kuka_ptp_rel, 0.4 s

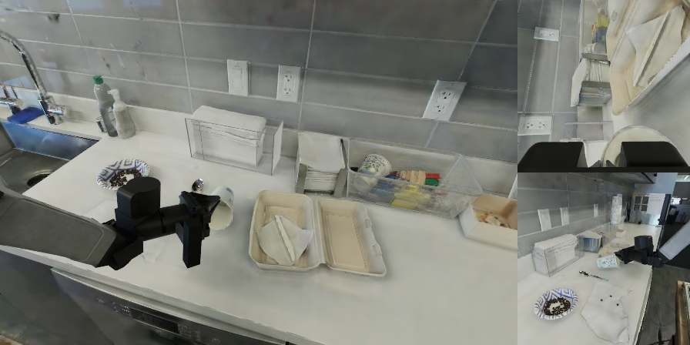R joints -11 103 41 46 27 88, 468 -131 112, 76 -61 -23, -27 3 -96, 6. Camera 53 -374 564, 75 24 -62, 32 -95 2

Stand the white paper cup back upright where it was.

PTP_REL {A1 0.12, A2 0.71, A3 -0.13, A4 1.33, A5 0.28, A6 -0.53}
GRIP(5.2)
